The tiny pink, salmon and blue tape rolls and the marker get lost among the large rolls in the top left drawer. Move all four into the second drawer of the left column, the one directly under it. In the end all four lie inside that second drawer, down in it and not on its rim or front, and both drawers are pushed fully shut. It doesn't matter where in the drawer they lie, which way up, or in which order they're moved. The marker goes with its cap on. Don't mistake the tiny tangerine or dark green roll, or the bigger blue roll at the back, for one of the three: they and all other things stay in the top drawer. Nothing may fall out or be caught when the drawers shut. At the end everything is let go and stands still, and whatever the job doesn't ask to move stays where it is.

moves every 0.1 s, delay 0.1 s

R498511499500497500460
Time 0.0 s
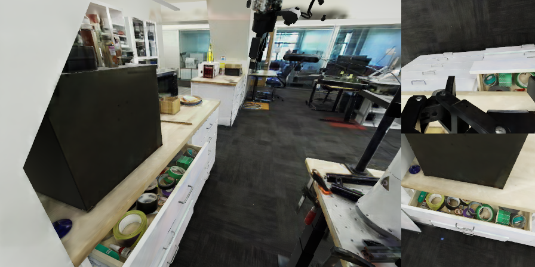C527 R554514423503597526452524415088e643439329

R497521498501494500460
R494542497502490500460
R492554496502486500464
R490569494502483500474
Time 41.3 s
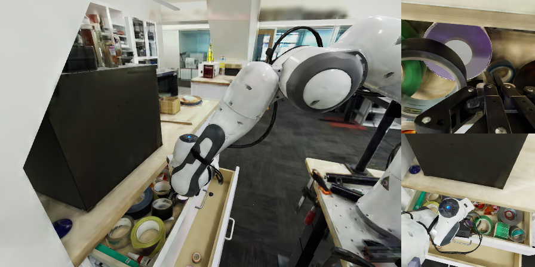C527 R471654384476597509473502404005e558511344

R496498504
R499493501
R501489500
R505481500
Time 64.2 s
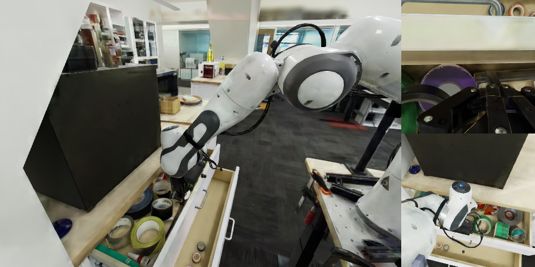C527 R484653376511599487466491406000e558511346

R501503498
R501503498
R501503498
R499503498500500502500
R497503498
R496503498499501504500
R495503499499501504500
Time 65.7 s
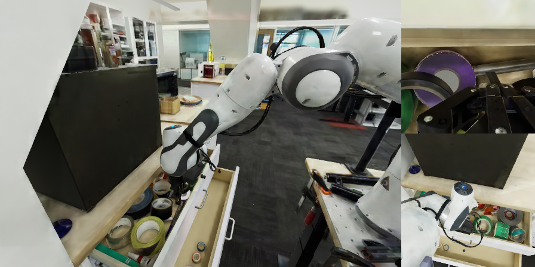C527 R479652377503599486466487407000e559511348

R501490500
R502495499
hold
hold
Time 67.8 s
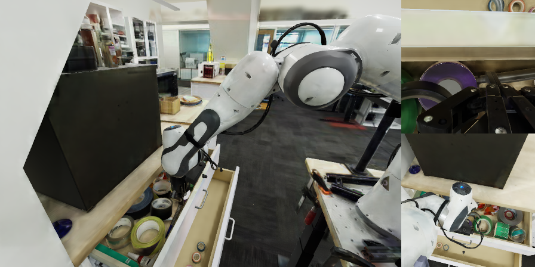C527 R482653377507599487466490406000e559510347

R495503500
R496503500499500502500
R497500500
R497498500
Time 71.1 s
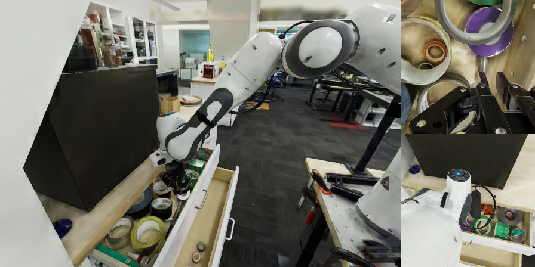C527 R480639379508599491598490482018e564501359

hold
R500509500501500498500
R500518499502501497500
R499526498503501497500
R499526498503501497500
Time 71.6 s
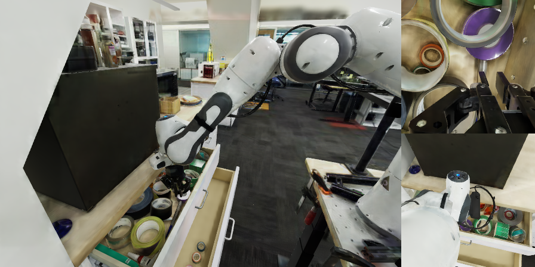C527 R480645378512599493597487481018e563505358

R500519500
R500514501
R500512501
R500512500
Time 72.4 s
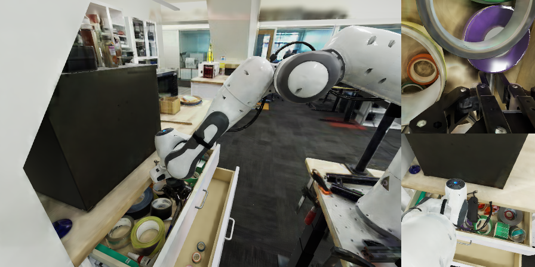C527 R481654378513599494597486480015e561514357

R499501500500500500485
R499501500500500500486
R499501500500500500486
hold
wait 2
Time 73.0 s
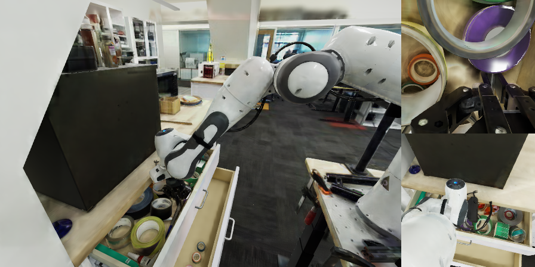C527 R481654378513599494597486480014e561514357

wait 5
R500497500
R500494500
R500487500
R500481499
R501474499
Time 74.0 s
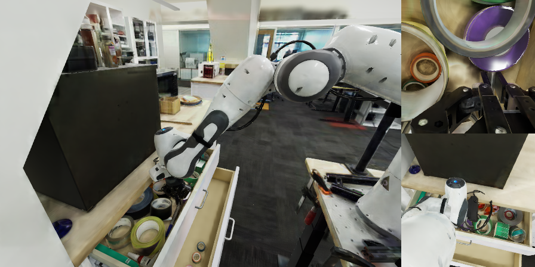C527 R480651378513599494597486480014e561511357

R502472499500500500490
R503461499501500502490
R504451499501501503490
R507443498501502504490
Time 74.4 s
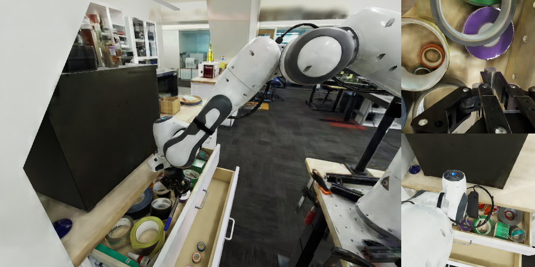C527 R480637378510599496597489480014e564498356

R510443498501502504490
R522460496502502507490
R533474495502503510490
R551493493503504515490
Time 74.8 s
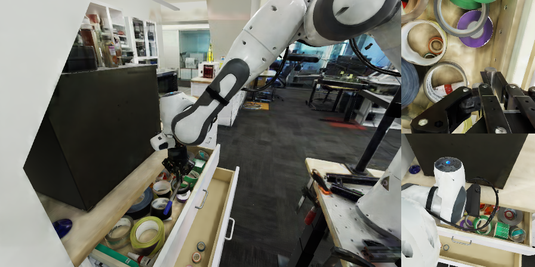C527 R486619378501600498597499476014e572479354

R561501492505505517490
R565511491505505518490
R559516492505505517490
R539530499503504512490
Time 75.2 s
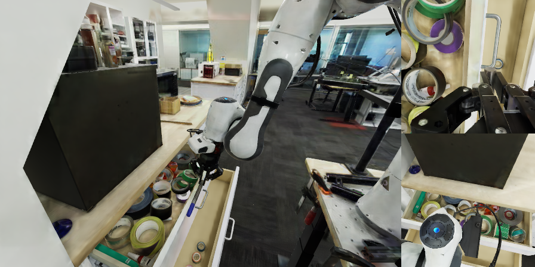C527 R510623376477597505592524469014e578471355

R525540503502502508490
R505548505501501504490
R498548507
R493538505
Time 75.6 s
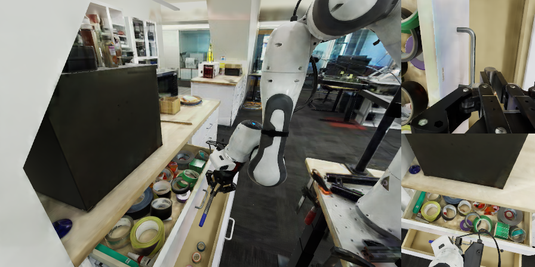C527 R517641378470595508589531467014e572483360

R493529504
R497520502
R497516500
R498508499
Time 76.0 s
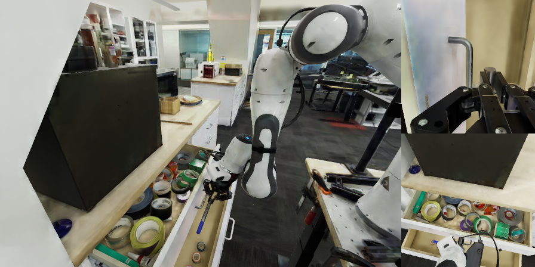C527 R515652379470595508589531467014e568493362

R499501498
R500497498
R500497498
R501498498
R501498498
R501498498
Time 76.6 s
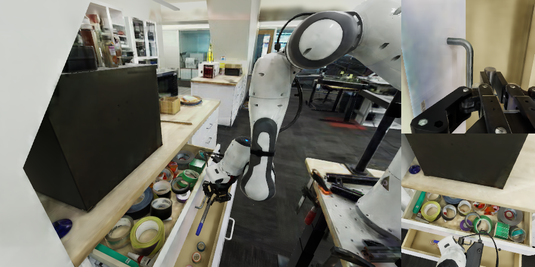C527 R514652379470595508589531467014e567495362

hold
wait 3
R498500501
R495500502
R492500503
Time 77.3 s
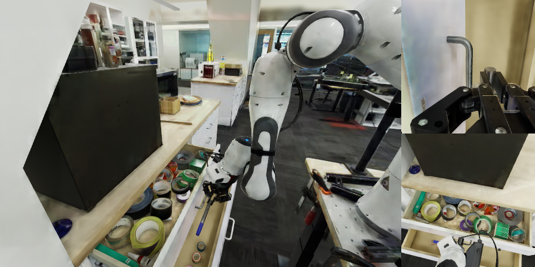C527 R514652379470595508589531467014e567495362

R491501503
R486500505501500501490
R481500507501500502490
R475500509501500503490
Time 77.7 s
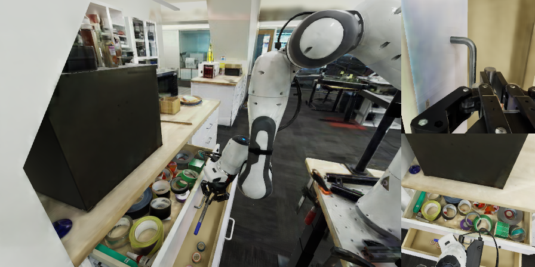C527 R511652380470595508589531468014e567496362

R472500510501500503490
R470500511
R468499511501500503490
R465499512501500503490
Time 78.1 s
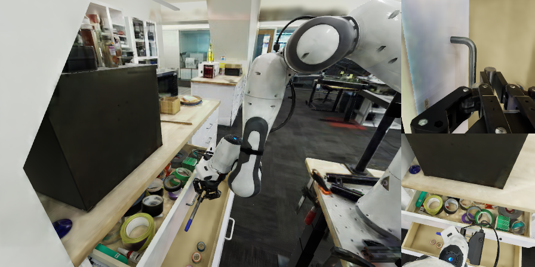C527 R501652384468594509589533468014e566499363

R463500513501500504490
R462501513
R462500513501500503490
R464500513501500503490
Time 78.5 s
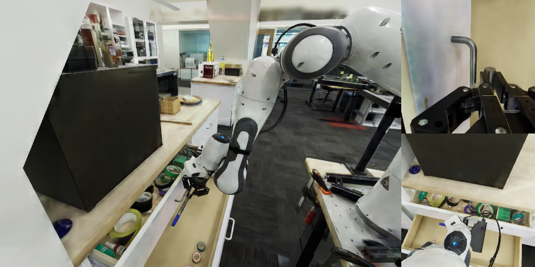C527 R487652389465593510587537468014e565503363

R466501512502500503490
R470502511
R472502510501500502490
R477501508
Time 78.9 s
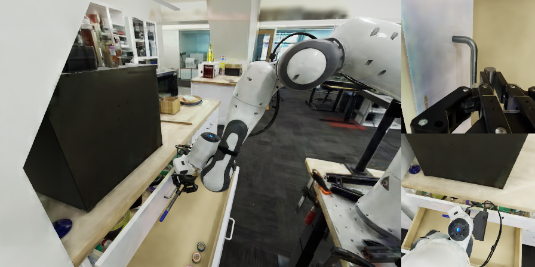C527 R475652393462592511586540469014e564509363

R481501507
R486501505500500501490
R488501504
R490501503
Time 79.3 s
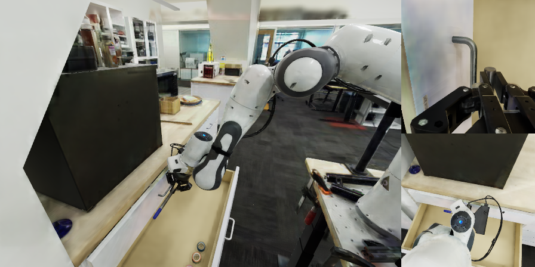C527 R470652395461591511586541468014e564512363

R491501503
R492500502
R493500502501499501490
R495500501
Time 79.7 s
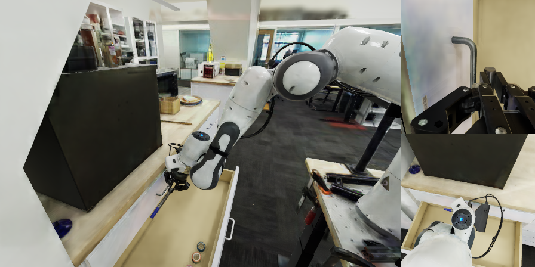C527 R468652396461591511586541469014e564514363

R495500501
R495500501
R495499501
R495499501
R495499501
R495499501
R495499501
R503501498
R512504495
R527514490500500500490
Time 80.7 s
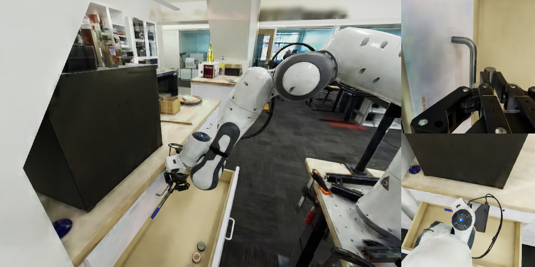C527 R469653395460591511586542469014e564514363

R536521487499500498490
R536534487498500495490
R532544488498500493490
R526549491498500493490
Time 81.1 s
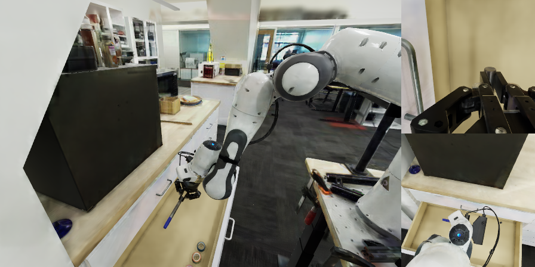C527 R485666389467594509588534468014e564518364

R522547492498500494490
R515538495499500496490
R510532497500500497490
R506526498
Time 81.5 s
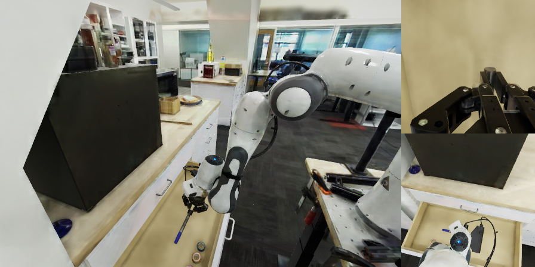C527 R493682387473596507590528467014e564529363

R504524498
R501517500
R501513501
R500506500500500500514
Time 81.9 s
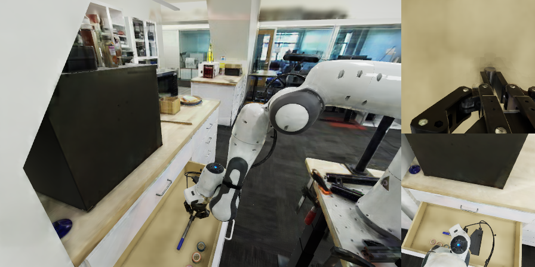C527 R494690386474596507590527467014e565536362

R499503500500500500512
R499501500500500500512
hold
hold
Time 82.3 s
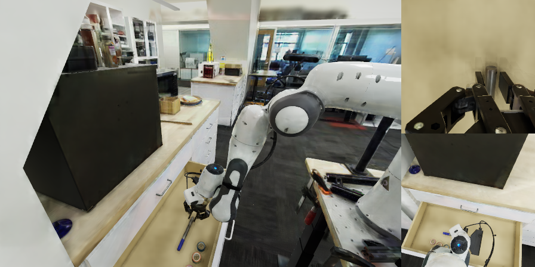C527 R494690386474596507590527467026e565537362

hold
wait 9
R502490500
R504480499
R515464495500500498500
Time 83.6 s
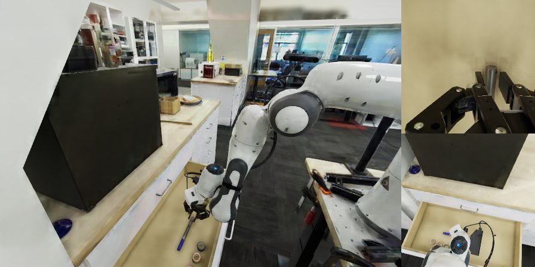C527 R494688386473596507590528467026e564532362

R525456491499500497500
R538448486499500495500
R545445484499500494500
R553451482500500494500
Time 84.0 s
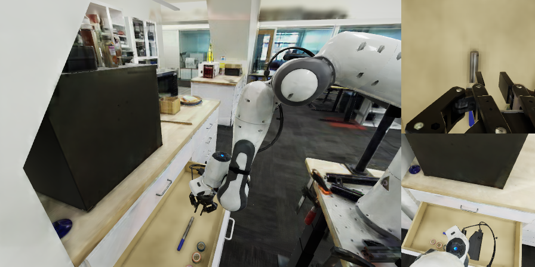C527 R507668382479598506592522467026e564511362

R557458480500500495500
R564478477
R567489476
R565501477
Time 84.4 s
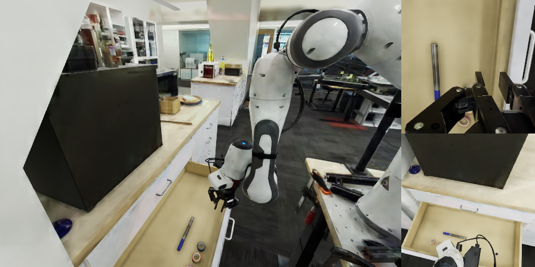C527 R531658373484599506593517467026e566496359

R560505479
R541520485
R527533490e488540498
R509546497e488549498
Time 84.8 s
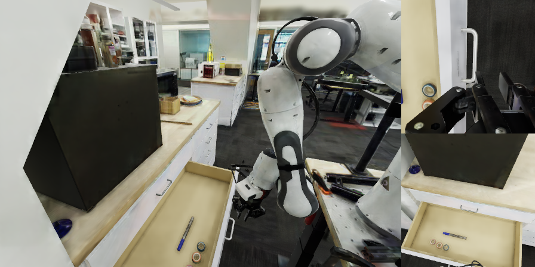C527 R550665366484599506593517467026e564503360

R500548500
R494539501
R495530501
R497520501
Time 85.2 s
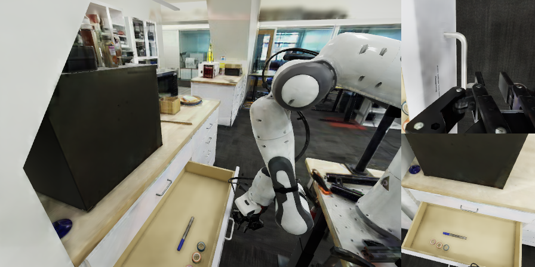C527 R550681366484598506593517467026e562519360

R496517501
R498510500
R499503499
hold
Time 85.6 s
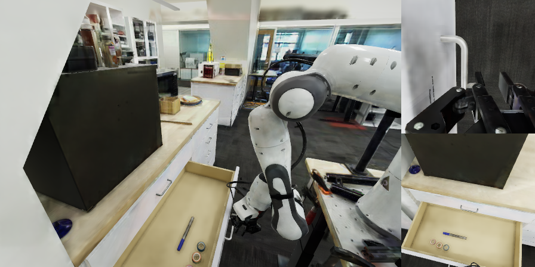C527 R549686367483598506593518468026e562525361

hold
hold
hold
hold
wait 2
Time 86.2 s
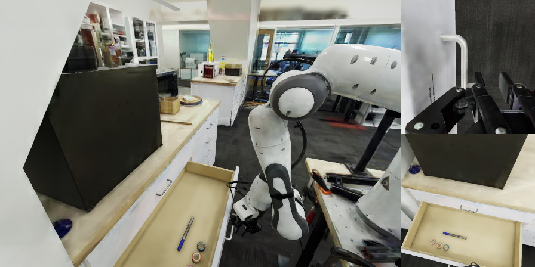C527 R549686366483598506593518467026e562524361

hold
R497500501
R494500502
R491501504
R490501504
R485501505500500502500
R480501507
